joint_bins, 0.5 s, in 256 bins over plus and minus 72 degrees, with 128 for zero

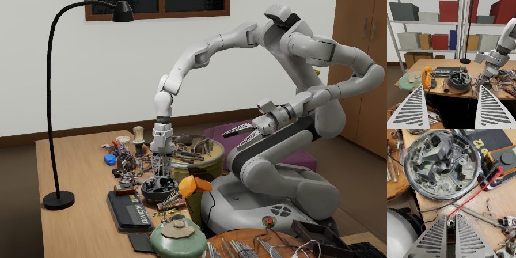R joints 30 -2 -106 -51 68 -53 23, 578 75 27, 13 23 -96, 91 -42 2, 17. L joints 128 -3 -8 -164 -6 18 -6, 337 250 232, 93 -2 -37, -1 -100 2, 119. Camera 1014 1693 864, -32 -88 -34, -94 34 0

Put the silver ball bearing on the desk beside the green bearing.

128 128 128 128 128 128 128 41 128 128 128 128 128 128 128 253
